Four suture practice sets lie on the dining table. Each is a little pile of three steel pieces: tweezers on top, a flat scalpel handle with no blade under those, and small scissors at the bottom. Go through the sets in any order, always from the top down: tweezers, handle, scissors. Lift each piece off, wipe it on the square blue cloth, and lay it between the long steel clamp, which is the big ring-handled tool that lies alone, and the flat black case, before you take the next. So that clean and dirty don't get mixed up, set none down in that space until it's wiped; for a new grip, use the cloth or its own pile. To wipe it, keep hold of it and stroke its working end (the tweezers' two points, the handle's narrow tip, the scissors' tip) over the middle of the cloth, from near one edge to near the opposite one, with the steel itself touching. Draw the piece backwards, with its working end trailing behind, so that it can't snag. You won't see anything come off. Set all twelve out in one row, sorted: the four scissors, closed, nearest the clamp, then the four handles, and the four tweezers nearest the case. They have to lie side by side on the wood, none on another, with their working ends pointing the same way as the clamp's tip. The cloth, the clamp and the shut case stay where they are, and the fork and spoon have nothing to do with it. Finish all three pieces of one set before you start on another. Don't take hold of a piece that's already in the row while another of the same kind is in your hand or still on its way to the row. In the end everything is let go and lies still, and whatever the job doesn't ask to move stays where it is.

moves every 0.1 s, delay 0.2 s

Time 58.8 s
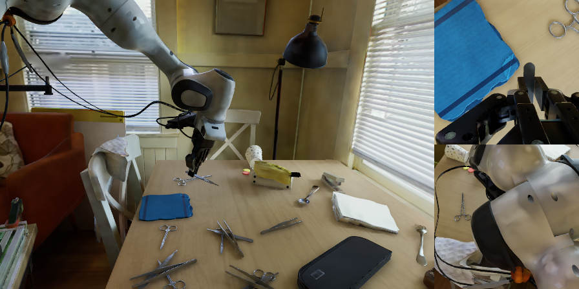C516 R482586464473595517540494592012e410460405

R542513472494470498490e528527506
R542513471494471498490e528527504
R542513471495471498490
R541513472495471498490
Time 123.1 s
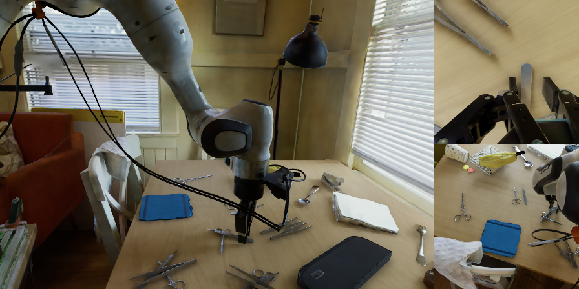C516 R520606405497600498467498406030e438463378

R505505501502499497500
R505504501501498497500
R505503501501498497500
R505502501501498497500
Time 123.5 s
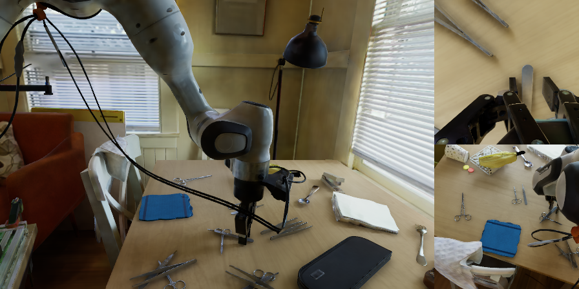C516 R521607405498600499467498406030e438464378

R505502500501498497500
R506502500501498497500
R504502500
R502502499
R500502499
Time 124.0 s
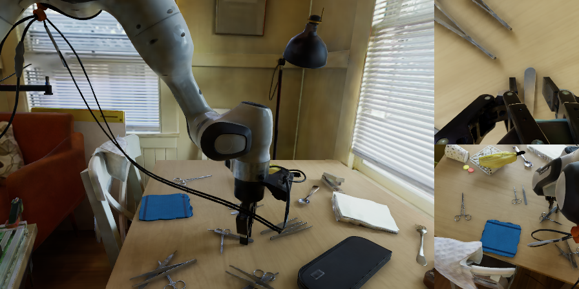C516 R522607405499600499467499405030e438464378

R499502498
R499502498
R498502498
R498502498
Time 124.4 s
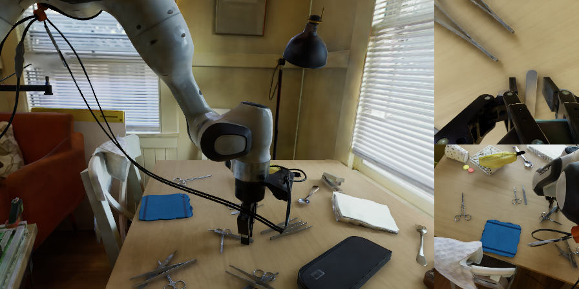C516 R522607405500600500468500405030e438464378

R498502498
R498502498500500501469
R498502498500500501469
R498502499500500501472
R497503500500500501482
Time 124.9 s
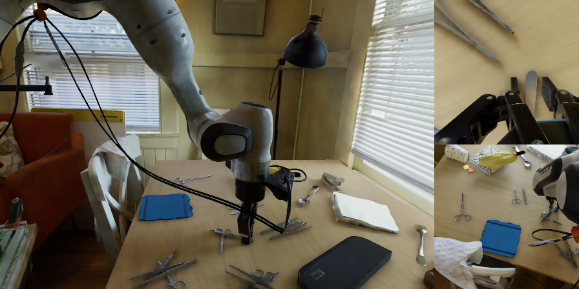C516 R523607405500600500468500405022e438464378

R496503501500500501487
R496503501500500501488
R496503501500500501488
R496503501
R496503501
R496503501
R496503501
R496495501
R496487501
R496475501
R496463501
R487451506499505498490
R477442510497510496490
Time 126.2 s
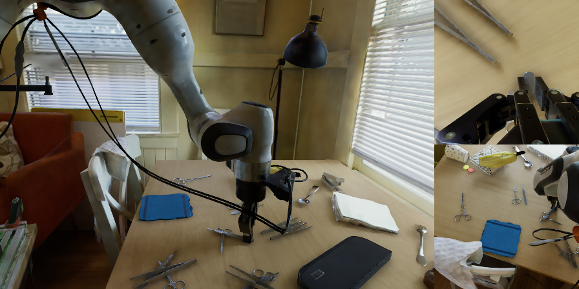C516 R523606405501600500468500405012e438463377

R462449516496515495490
R451458519494518494490
R450470518494518494490
R451479517494518493490
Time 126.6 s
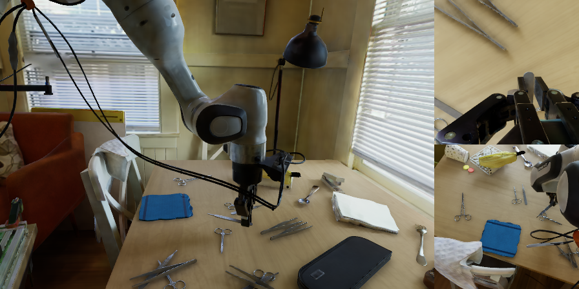C516 R520596409505600500461501408012e432457378

R452484516495518492490
R453486516495518492490
R465486510496514493490
R465485511496515493490
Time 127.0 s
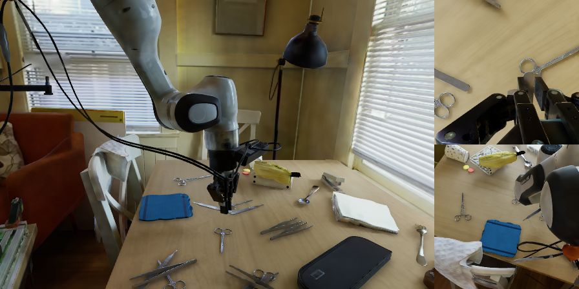C516 R507593417509599493447499415012e422451382

R465484512496516493490
R461484515495518492490
R468485513497514494490
R465485514496514494490
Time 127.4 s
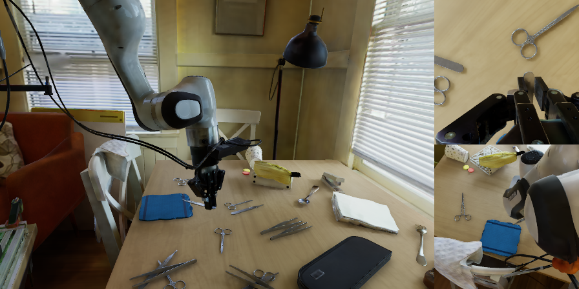C516 R496593422514598487437498423012e415449386

R464484512495516494490
R461484513493518494490
R468483509494514495490
R467483511494515495490
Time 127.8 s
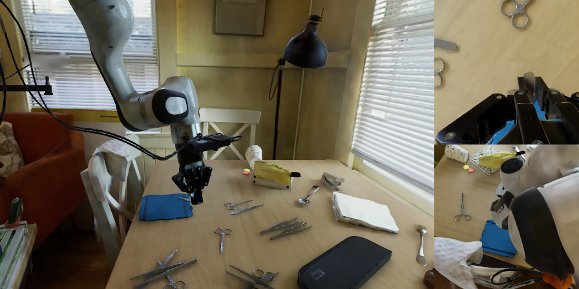C516 R486593428517597482428500431012e409448390

R468483510493517494490
R468483510492518494490
R478482507494514494490e487494498
R483482508494513494490e489496499
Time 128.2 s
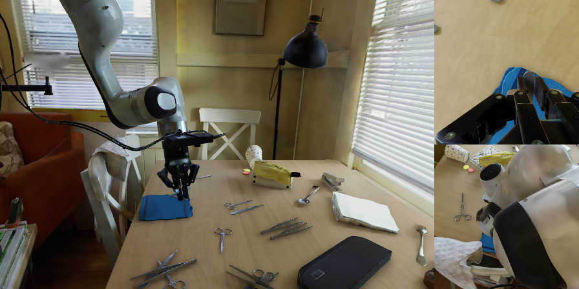C516 R475593434517595475419499441012e404448393

R488483506494513495490
R488483505494514495490
R492484505495511495490
R496491503496507496490
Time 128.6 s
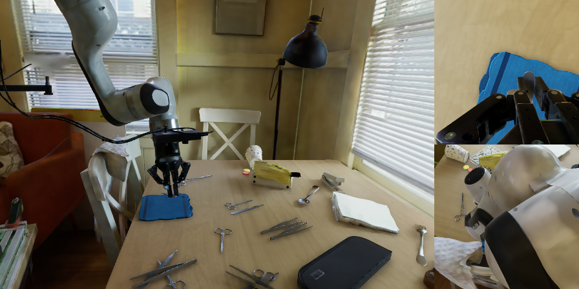C516 R469593437517593468414498450012e401448395

R500496501497505497490
R502499499497504497490
R503501499497504497490
R504500500498504497490
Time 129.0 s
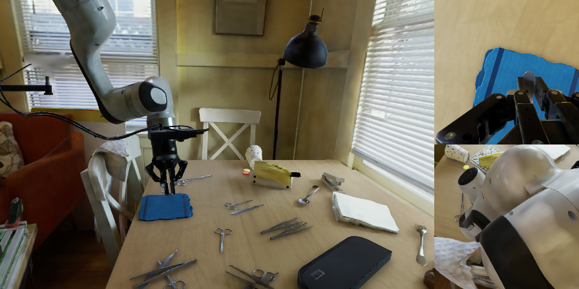C516 R466592438517593466411499454012e400448396

R504501502498504497490
R504501503499503497490
R504500504499503497490
R504497504500503497490
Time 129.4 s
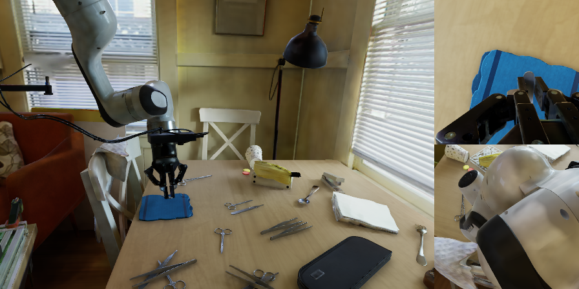C516 R466595436516592464411498454012e401449397

R504495505500503497490
R504494505500503497490
R504494505500503497490
R504494505500503497490
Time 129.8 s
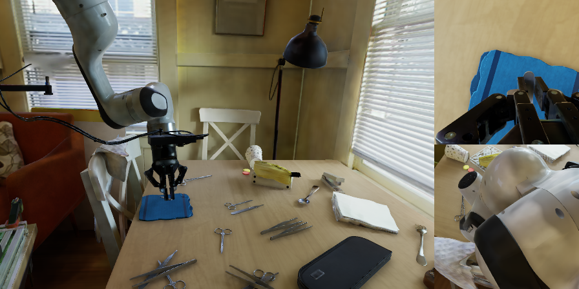C516 R466596436516592463411497454012e401450398

R503495504500503498490
R502496501
R501497499
R500498497
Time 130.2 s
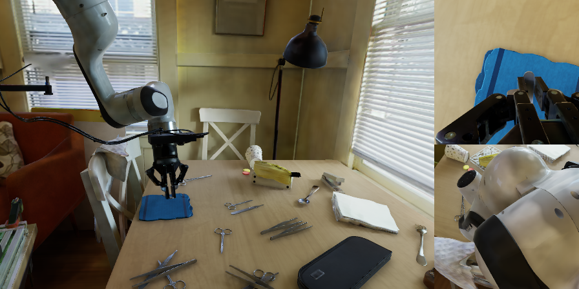C516 R467595438517592464410500456012e401450398

R500498497
R501498497
R501498498
R501499498
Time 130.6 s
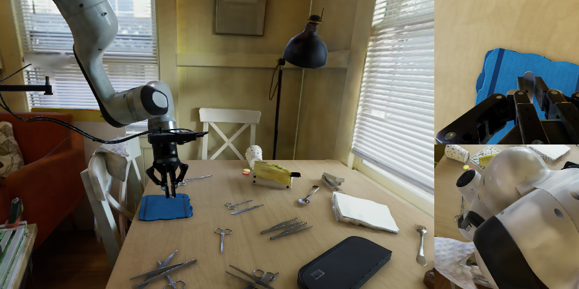C516 R467595438517592464410500457012e401450398

hold
hold
hold
hold
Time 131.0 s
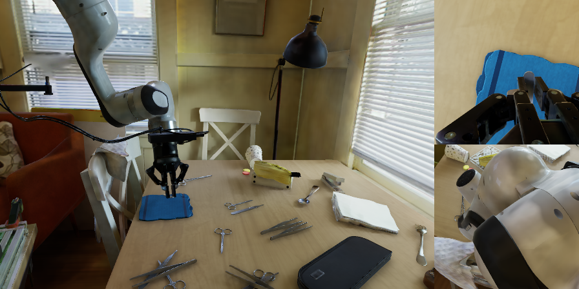C516 R467594438517591463410500457012e401450398

R500501500
R500503500499499499490
R500504499
R500505499
R500506500
R501506500499500499490
R501505501
R500500500500500500490
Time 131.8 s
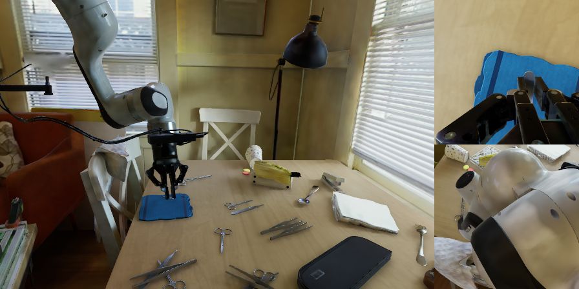C516 R467595437518591462410499456012e401451399

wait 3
R500502498
R500504495
R500505493
R500506491
R500506490
R500500500
R500500500
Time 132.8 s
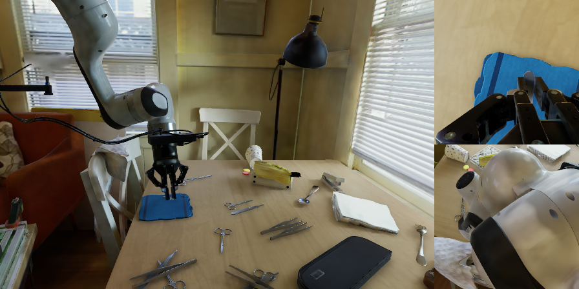C516 R467595436518591462410499456012e401451399

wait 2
R502502497
R504505493
R507506485
R510507478500500500490
R511508474
R511508473
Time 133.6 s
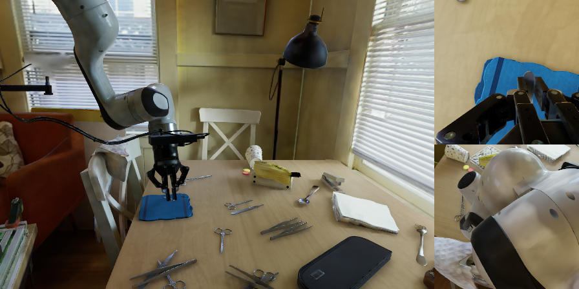C516 R468596434518590461410499457012e401451399

R510508473
R509507474
R508506474502498501490
R507505474502498501490
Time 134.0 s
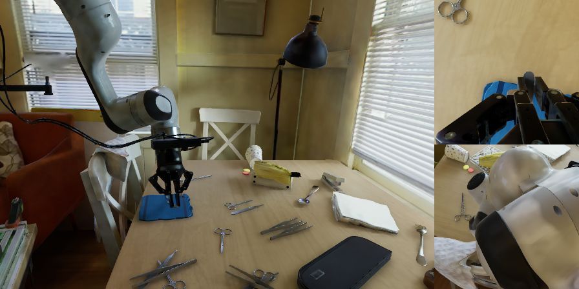C516 R472597427518589459409499458012e402451398

R506504474503497501490
R505503475503497501490
R503502474503498502490
R502501474503498502490
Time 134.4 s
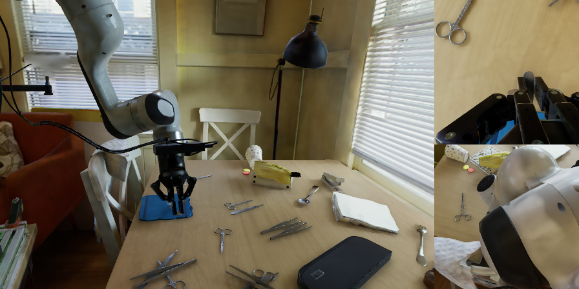C516 R475598419519589458409499458012e404451397

R502501475504498502490
R501500475504498501490
R499500478504498501490
R498499482504498502490
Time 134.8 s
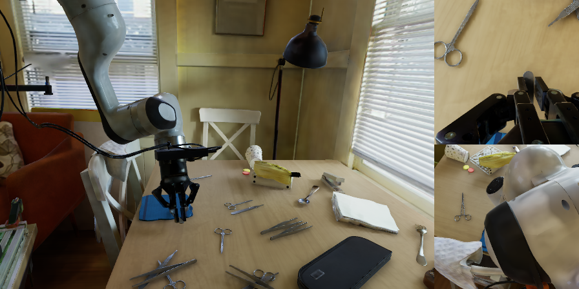C516 R478599411519588457409499458012e405450396

R497484485504498502490
R497468486504498502490
R500464493506503502490
R502464499507510502490
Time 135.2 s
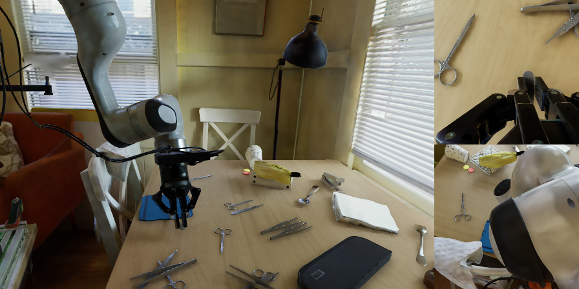C516 R479599406519588456409499458012e406449394

R506474507508517503490
R511484513508522504490
R519493518508525504490
R525498522508526503490
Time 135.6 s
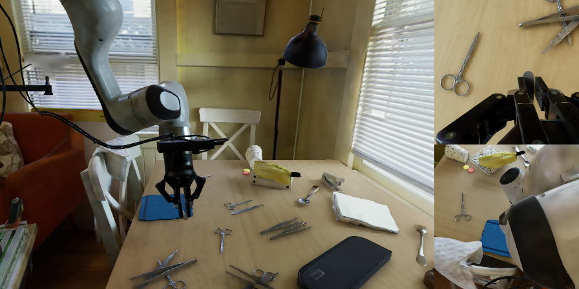C516 R482591405515590458405501468012e405446388

R530503524507527503490
R532506524506527502490
R533508525506528502490
R533509527506529501490e532527515
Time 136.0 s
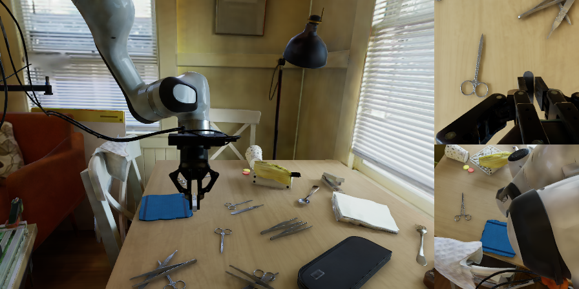C516 R488587410503593463400501494012e409448390

R534509527506529500490
R534508527506529500490
R534507527507530499490
R534506528507530499490
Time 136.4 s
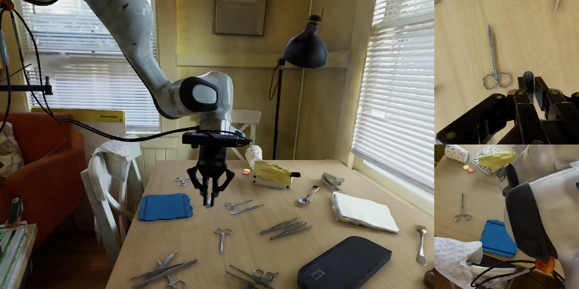C516 R497588415494595468402501521012e415454394

R535506528507530499490
R535507528506530499490
R535511528506530498490
R536515528506530498490
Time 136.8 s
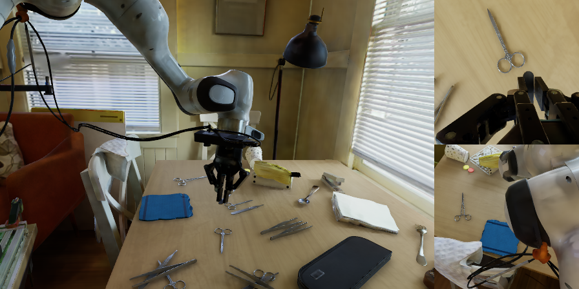C516 R506588422489596476412501547012e421460396

R534522527506530497490
R533527526506529497490
R524524520505521499490
R520525516504518499490
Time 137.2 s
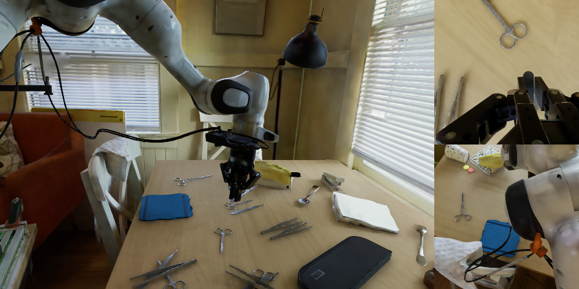C516 R515590428487598484429502570012e427467399

R517525514504516499490
R515523513504515499490
R512522511504511499490
R510520509504507499490
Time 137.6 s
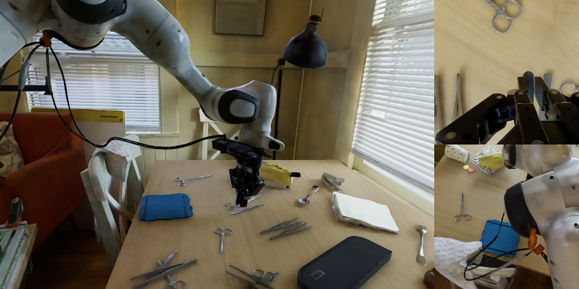C516 R520596431487598488442502581012e431473401

R508519507504505499490
R508517507504504499490
R508513507504503499490
R508513507504503499490
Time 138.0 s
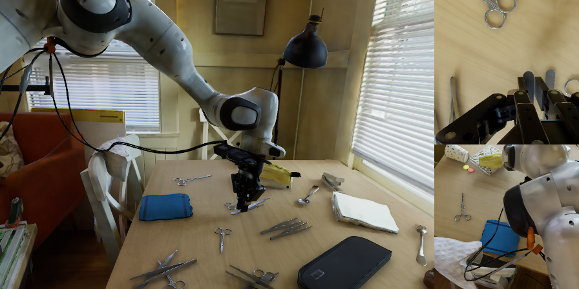C516 R521601432486598488446502584012e432477402

R508513507504503499490
R508512506504503499490
R508512506504503498490
R508512506504503498490
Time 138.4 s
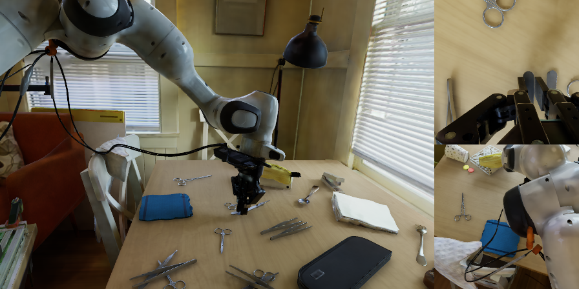C516 R521603432485598488446502584012e433478402

R508510506504503498490
R507508506504503499490
R507507506504503499490
R507506506504503499490
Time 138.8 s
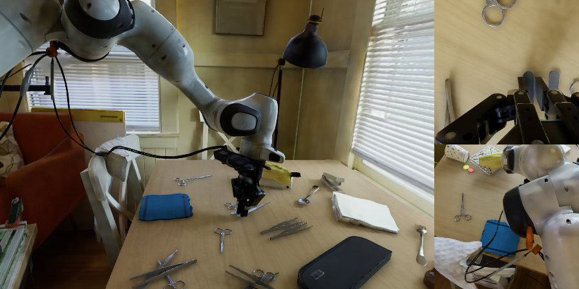C516 R521604432486598488446503584012e434479402

R507505504504502499490
R505504502503502499490
R502502501
R500501501
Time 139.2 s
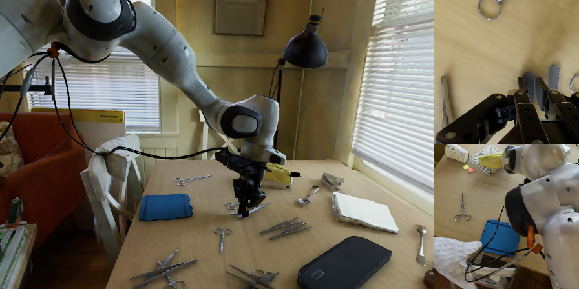C516 R522606433486599491449500586012e434480402

hold
R499499501
hold
hold
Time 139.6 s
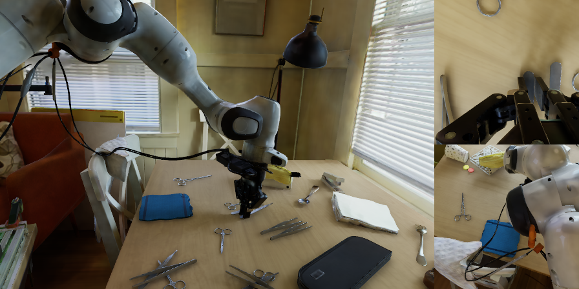C516 R523606434487599493449499586012e435480401

R499499499499499500514
R499499499499499500512
R499499499499499500512
hold
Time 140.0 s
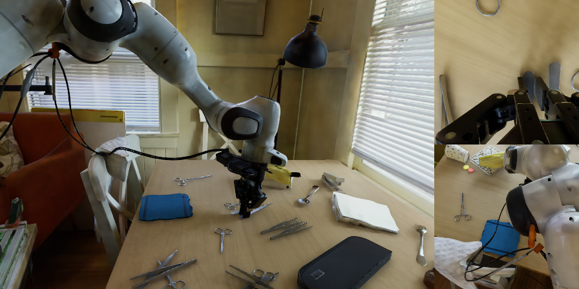C516 R523606434487599493449499586016e435480401

hold
hold
hold
R500499498
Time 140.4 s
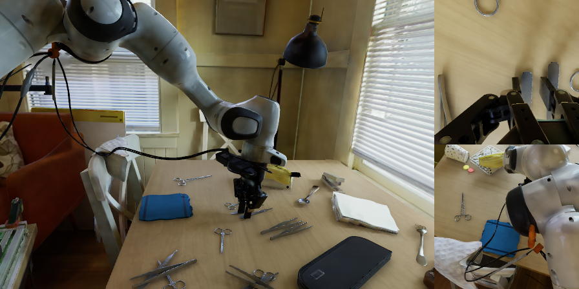C516 R523606434487599493449499586024e435480402

R500499497
R500499498
R500500498
R499493498
R499486498
R499476499
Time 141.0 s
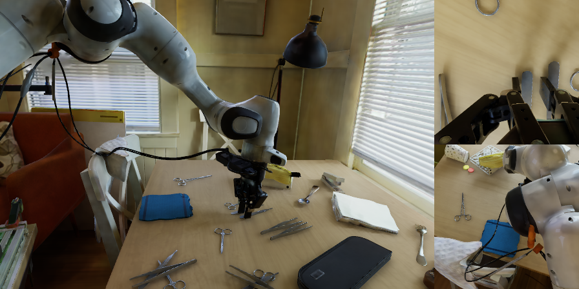C516 R523606434487599493449500586024e435480402

R497466499
R494459498501506501506
R492457495501512501506
R488467490501520501505
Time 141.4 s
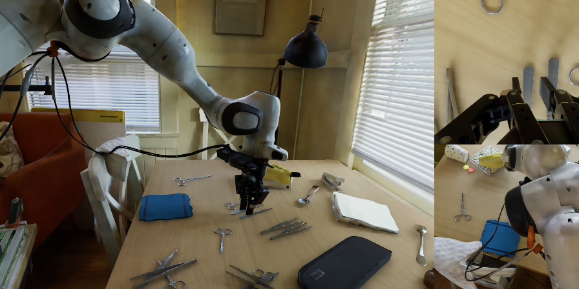C516 R524602434488599492448501586025e434478402

R483479487501525501500
R479490484502529500500
R477496484502530500500
R478498485503531499500
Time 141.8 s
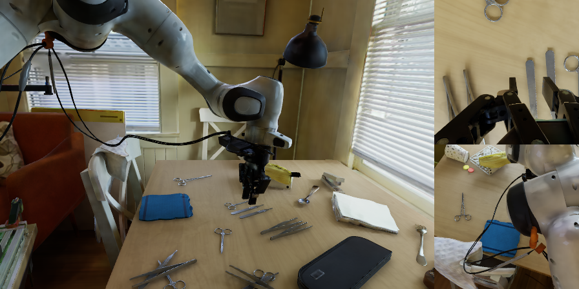C516 R525593431489599493462502593030e431473400

R479497486503531498500
R480496486503532497500
R480495486503532497500
R480494486503532497500
